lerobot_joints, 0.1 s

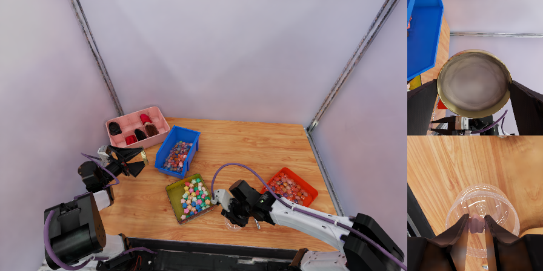R joints 49 80 42 -26 -11 -21, 167 -84 50, 12 44 -89, 95 -30 -2, 21. L joints 29 81 24 56 62 -90, 332 301 213, 85 -53 -1, 2 1 100, 85. Camera -92 31 849, 66 3 -75, 7 -100 2
{"right_j1.pos": 48.9, "right_j2.pos": 80.1, "right_j3.pos": 41.7, "right_j4.pos": -26.5, "right_j5.pos": -11.5, "right_j6.pos": -20.6, "right_grip.pos": 23, "left_j1.pos": 29.5, "left_j2.pos": 80.9, "left_j3.pos": 23.9, "left_j4.pos": 55.9, "left_j5.pos": 61.7, "left_j6.pos": -89.9, "left_grip.pos": 93}

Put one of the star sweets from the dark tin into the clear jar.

{"right_j1.pos": 48.8, "right_j2.pos": 80.6, "right_j3.pos": 40.7, "right_j4.pos": -24.5, "right_j5.pos": -9.8, "right_j6.pos": -19.4, "right_grip.pos": 0, "left_j1.pos": 29.5, "left_j2.pos": 80.9, "left_j3.pos": 23.9, "left_j4.pos": 55.9, "left_j5.pos": 61.7, "left_j6.pos": -89.9, "left_grip.pos": 79}
